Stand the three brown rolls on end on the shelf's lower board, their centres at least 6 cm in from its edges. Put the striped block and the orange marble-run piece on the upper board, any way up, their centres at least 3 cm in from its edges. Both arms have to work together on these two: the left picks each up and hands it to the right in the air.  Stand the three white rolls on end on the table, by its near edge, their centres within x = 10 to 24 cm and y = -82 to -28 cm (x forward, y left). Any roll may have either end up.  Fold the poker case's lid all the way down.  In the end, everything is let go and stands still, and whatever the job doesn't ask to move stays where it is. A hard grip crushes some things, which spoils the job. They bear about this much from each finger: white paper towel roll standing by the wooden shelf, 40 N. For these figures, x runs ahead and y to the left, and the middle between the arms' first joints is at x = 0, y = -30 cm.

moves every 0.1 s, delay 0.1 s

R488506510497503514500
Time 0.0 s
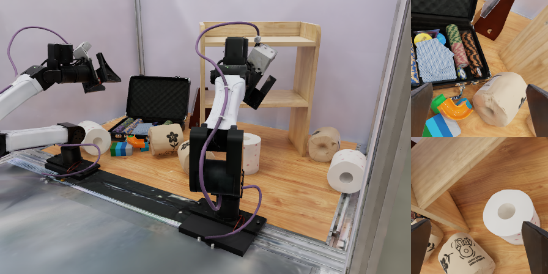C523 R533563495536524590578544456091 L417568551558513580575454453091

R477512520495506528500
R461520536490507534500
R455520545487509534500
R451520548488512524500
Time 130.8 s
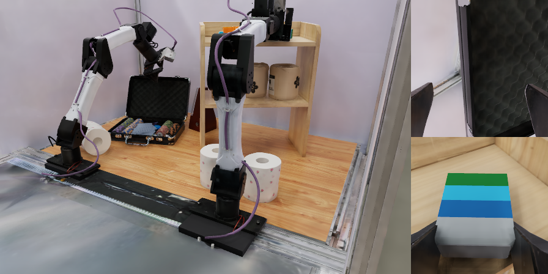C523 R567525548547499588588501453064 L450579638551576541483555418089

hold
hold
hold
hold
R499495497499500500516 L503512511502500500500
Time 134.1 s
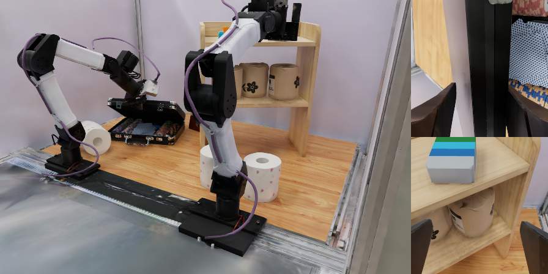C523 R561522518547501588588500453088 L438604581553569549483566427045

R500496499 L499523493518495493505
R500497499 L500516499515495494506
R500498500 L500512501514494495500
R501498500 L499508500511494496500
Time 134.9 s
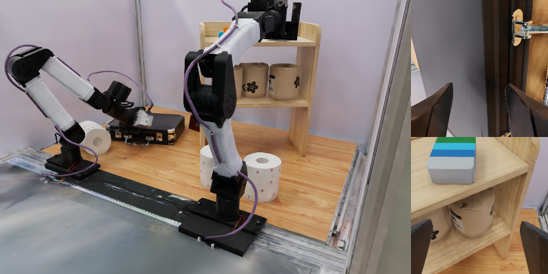C523 R561521518547500588588500453088 L435621569554562557482575436051

L484486486497492506505
L479473488496486507509
L475466489495481510505
L470477484494472517506
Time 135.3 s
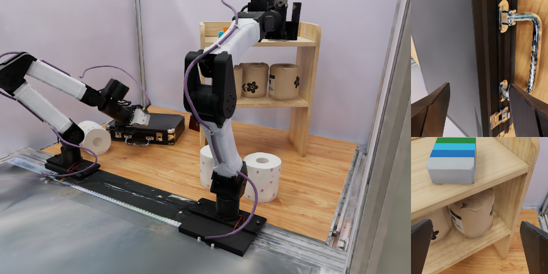C523 R561521518547500588588500453088 L432616564551564558482574435058

L462493477493465525500
L457508468496463533505
L453513464500463538500
L453507462510466536500
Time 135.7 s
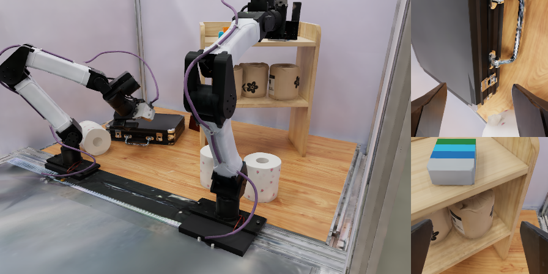C523 R561521518547499588588500453088 L429612554526576560482564426064

L455500462519469532500
L463493466528476524500
L470490470534482519500
L475488479538490515500
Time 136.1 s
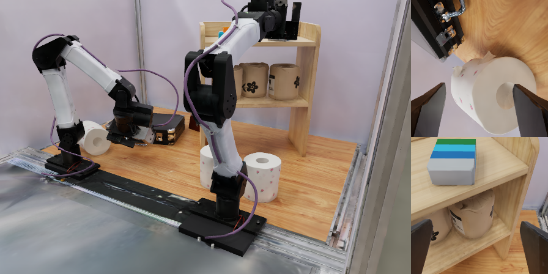C523 R561521518547499588588500453088 L419619538483570569474565428065

L480487486541498512500
L482487504534501505500
L484487519527502499500
L489485523519501497500
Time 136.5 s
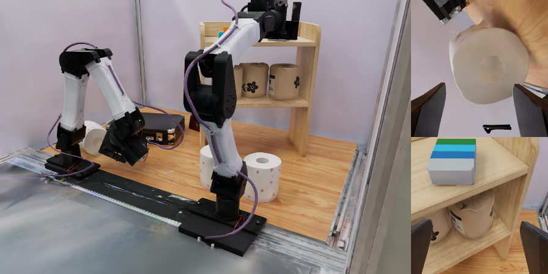C523 R561521518547499588588500453088 L413620533476548584468578446065

L495485519514502499500
L503487511510504500500
L503488509508504502500
L502488508508504503500
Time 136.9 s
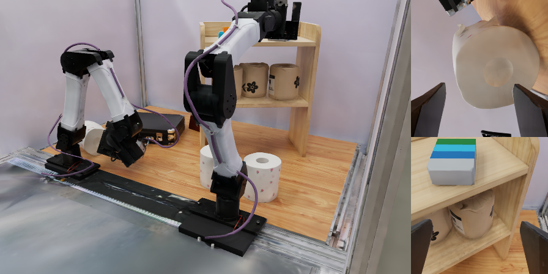C523 R561521518547499588588500453088 L411619536476542587473583452065

L502488508507504503500
L501489507506503504500
L500491506505503504500
L499494504504502504500
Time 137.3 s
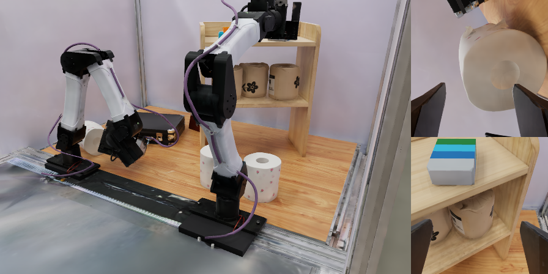C523 R561521518547499588588500453088 L411617538479539590472586457065

L499497502502501503500
hold
hold
hold
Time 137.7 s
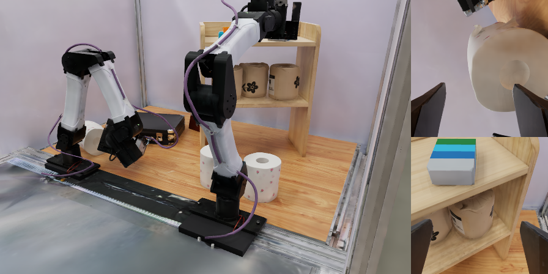C523 R561521518547499588588500453088 L411616539479536591469586459065

hold
L499504504499501500500
L499507509499502500500
L496508513
L497509514
L497508513499502497500
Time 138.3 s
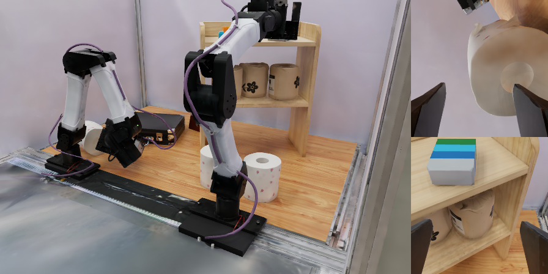C523 R561521518547499588588500453088 L409617541477534591466585460065

L498507512499502496500
L498505512499502496500
L498505511499502496500
L499504511499502496500
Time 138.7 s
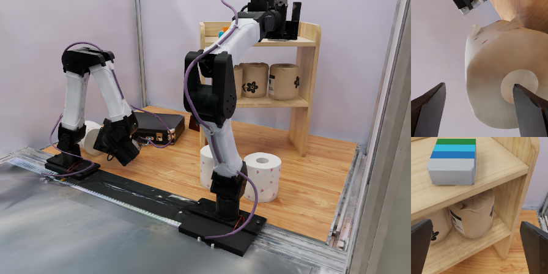C523 R561521518547499588588500453088 L404618546476534591466585459065

L500504510499503496500
L498504510499502495500
L496504509499501494500
L500504506499500494500
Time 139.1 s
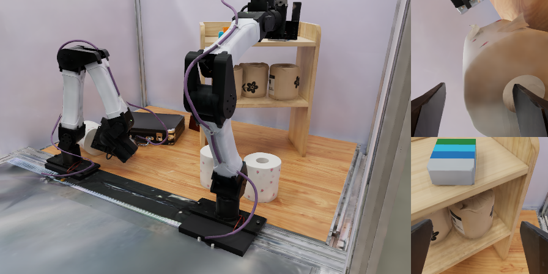C523 R561521518547499588588500453088 L402618548476535591466584458065

L504503504500501495500
L507503502500502496460
L507502501500502497460
L506502501500502497460
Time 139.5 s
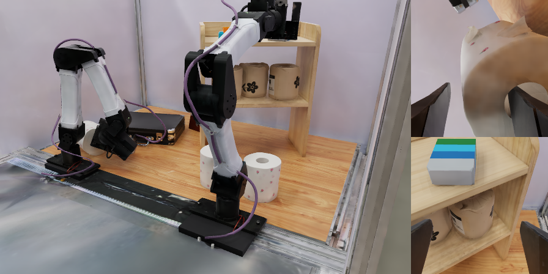C523 R561521518547499588588500453088 L401618549476535590467585458036

L506503500500501496465
L505503500500501496468
L505503500500501496468
L505503500500500496468
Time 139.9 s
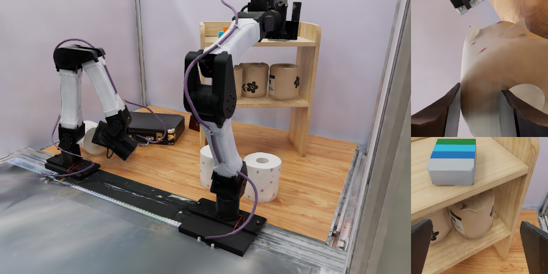C523 R561521518547499588588500453088 L401618550476535591466585458033

L509485495499499497490
L513467489499497498490
L517458488499499497490
L514455489500500501490
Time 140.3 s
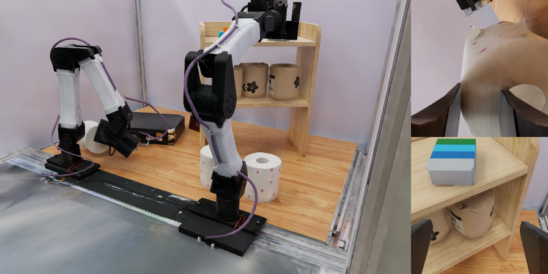C523 R561521518547499588588500453088 L405615549479538590473587458032

L499465494501500508490
L491475497501499512490
L490483499501499512490
L492486499500500510490
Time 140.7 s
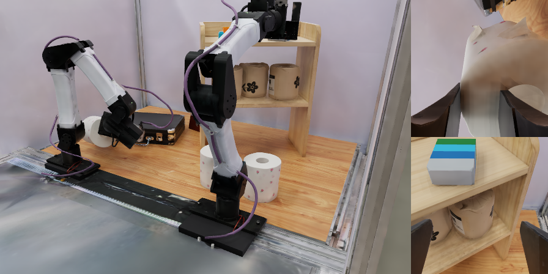C523 R561521518547500588588500453088 L409608547481538590477588458031

L494488499500500509490
L494488498500500509490
L495489498500500508490
L496491499500500507490
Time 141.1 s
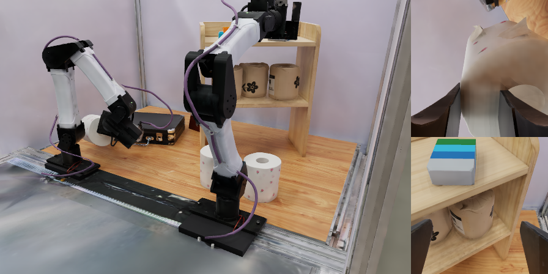C523 R561521518547499588588500453088 L408607547480538590474587458031

L496494500500500505490
L497496500500499504490
L498498500
hold
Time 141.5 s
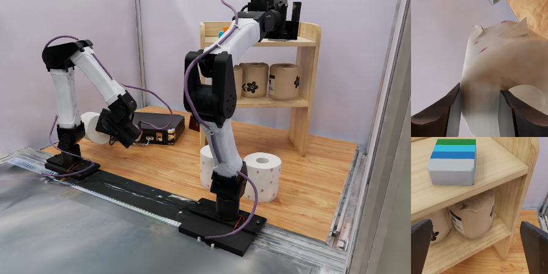C523 R561521518547499588588500453088 L407605546478537590470586458031

hold
hold
hold
hold
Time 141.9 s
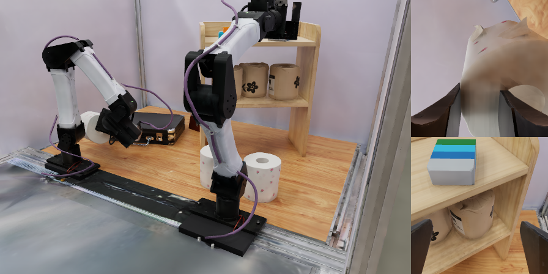C523 R561521518547499588588500453088 L407605546477536590469585458031

hold
hold
L520504491492499489490
L539507483484497479490
L560503475478496467490
